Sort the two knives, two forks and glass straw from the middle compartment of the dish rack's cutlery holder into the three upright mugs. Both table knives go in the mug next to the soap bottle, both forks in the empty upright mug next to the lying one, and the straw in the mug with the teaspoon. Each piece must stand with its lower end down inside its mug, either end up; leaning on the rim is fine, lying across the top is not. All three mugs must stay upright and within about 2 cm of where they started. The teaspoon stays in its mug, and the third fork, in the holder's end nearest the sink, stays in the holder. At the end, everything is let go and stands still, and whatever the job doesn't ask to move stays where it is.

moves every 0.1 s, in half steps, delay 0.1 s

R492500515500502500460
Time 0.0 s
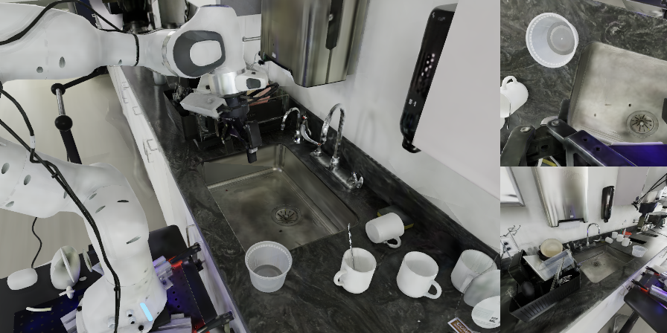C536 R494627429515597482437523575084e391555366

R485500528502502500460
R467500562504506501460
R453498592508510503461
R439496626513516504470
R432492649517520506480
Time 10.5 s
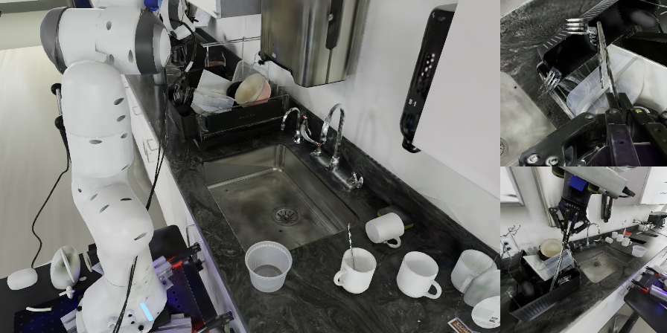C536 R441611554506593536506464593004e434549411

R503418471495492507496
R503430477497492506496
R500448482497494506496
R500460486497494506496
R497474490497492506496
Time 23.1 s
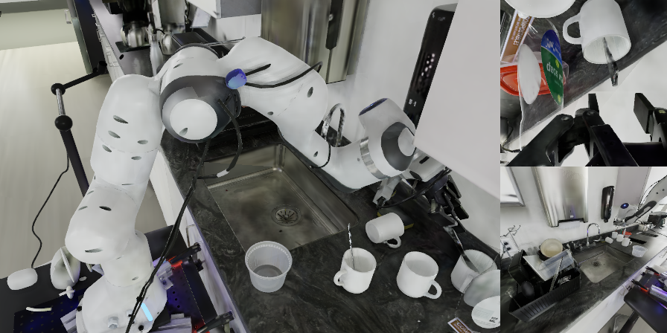C536 R623647395565569469552490585037e476560387

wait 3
R485492506498494502500
R469484512496488502500
R431478531495476505500
R393474545491466507500
R349478563487456510500
R318480573485450512500
R301488583483446512500
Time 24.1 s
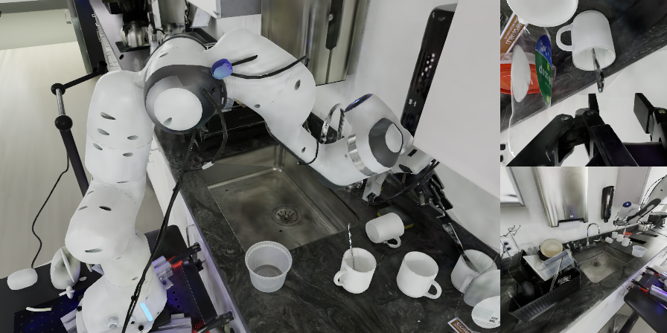C536 R612645404568570479534495594037e467555388

R293492588481444512500
R296496594481442512500
R300498597483440512500
R307496602485442512500
R314494606487442512500
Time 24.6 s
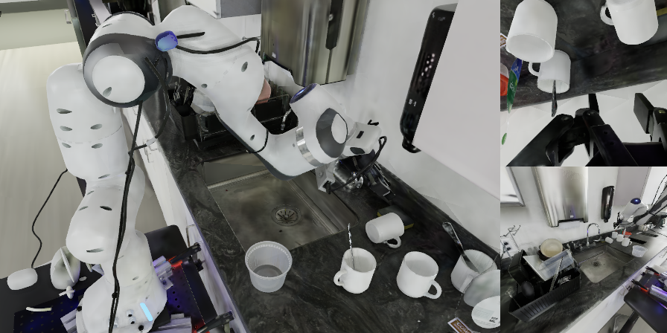C536 R585644423568573496502504600037e449547389

R322492611489442509500
R326488612489440507500
R334486611491440507500
R341484612493440507500
R347482614495440507500
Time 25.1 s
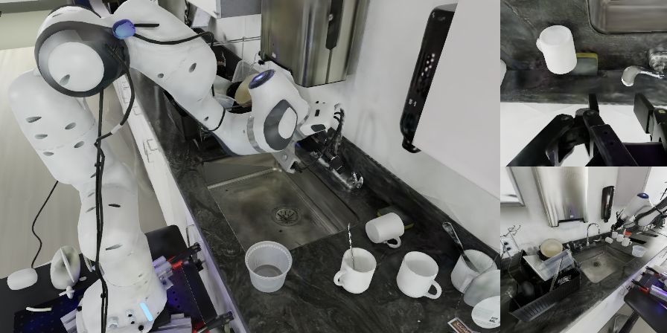C536 R557643448561578515464509593037e431544388

R351482615495440507500
R355482615493440507500
R357480616493440509500
R361478616495440509500
R363478618497438508500
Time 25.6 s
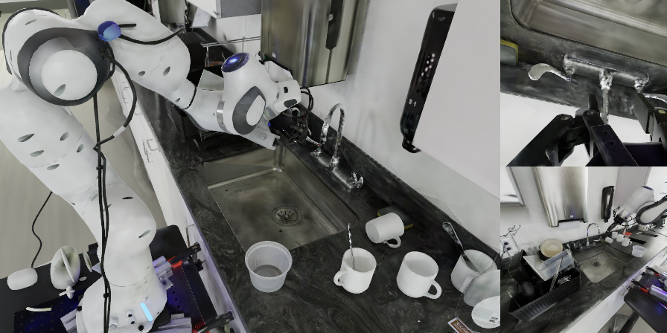C536 R532639474549580534432510572037e426544380

R370474621497438508500
R374472622497438508500
R377468626497440506500
R379468628499440506500
R379472632499440506500
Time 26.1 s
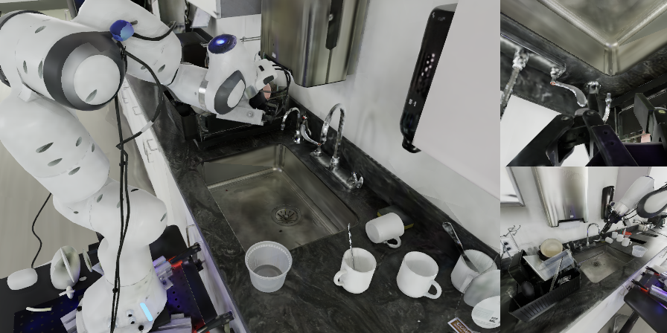C536 R505633501527582550408508538037e430545378

R381476634497438506500
R383478633497438506500
R384478635497440506500
R382480636499440504500
R380480636499440504500
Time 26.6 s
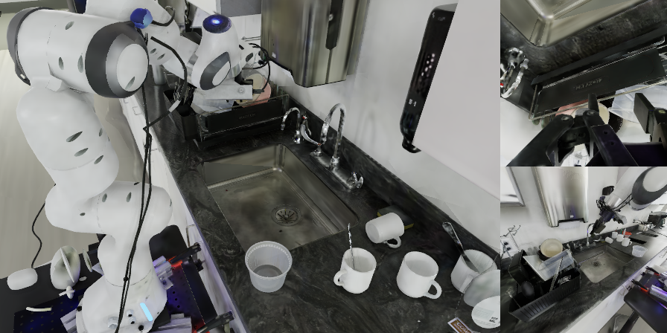C536 R481628525503583556400504500037e434545386

R377486634499440504500
R377488632500440504500
R384496623500442502500
R389502614500446502500
R402510601500452502500
